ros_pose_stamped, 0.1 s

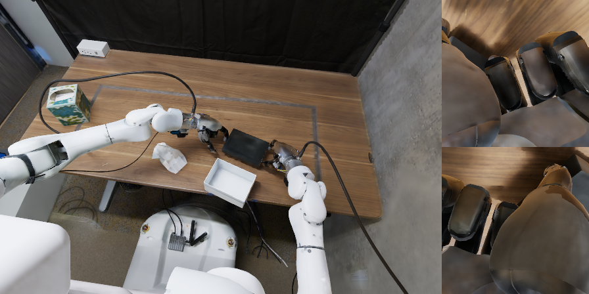R 492 -325 40, 13 39 -91, -95 31 0, 58, tips -26 -134 242, -25 -204 243, -3 -143 149, 20 -139 146, 38 -146 136. L 515 -128 43, -28 -35 -90, 91 -39 -14, 58, tips -26 129 243, -27 198 243, -4 148 150, 15 150 144, 34 154 132. Camera 31 -214 876, 50 8 -87, 16 -99 0
right_pose: {position: {x: 0.4919, y: -0.3251, z: 0.0403}, orientation: {x: -0.575, y: 0.791, z: 0.123, w: 0.170}}
right_gripper: {position: 0.0577}
right_thumb: {thumb_x: -0.0256, thumb_y: -0.1342, thumb_z: 0.2424}
right_index: {index_x: -0.0249, index_y: -0.2038, index_z: 0.2429}
right_middle: {middle_x: -0.0030, middle_y: -0.1431, middle_z: 0.1489}
right_ring: {ring_x: 0.0203, ring_y: -0.1395, ring_z: 0.1461}
right_little: {little_x: 0.0378, little_y: -0.1456, little_z: 0.1364}
left_pose: {position: {x: 0.5148, y: -0.1282, z: 0.0425}, orientation: {x: 0.804, y: 0.549, z: -0.219, w: 0.066}}
left_gripper: {position: 0.0579}
left_thumb: {thumb_x: -0.0257, thumb_y: 0.1291, thumb_z: 0.2429}
left_index: {index_x: -0.0266, index_y: 0.1984, index_z: 0.2435}
left_middle: {middle_x: -0.0044, middle_y: 0.1483, middle_z: 0.1496}
left_ring: {ring_x: 0.0149, ring_y: 0.1499, ring_z: 0.1439}
left_little: {little_x: 0.0336, little_y: 0.1538, little_z: 0.1323}

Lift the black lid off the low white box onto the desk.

right_pose: {position: {x: 0.4917, y: -0.3168, z: 0.0176}, orientation: {x: -0.579, y: 0.786, z: 0.129, w: 0.173}}
right_gripper: {position: 0.0596}
right_thumb: {thumb_x: -0.0256, thumb_y: -0.1343, thumb_z: 0.2424}
left_pose: {position: {x: 0.5034, y: -0.1386, z: 0.0198}, orientation: {x: 0.810, y: 0.537, z: -0.228, w: 0.067}}
left_gripper: {position: 0.0601}
left_thumb: {thumb_x: -0.0257, thumb_y: 0.1292, thumb_z: 0.2429}
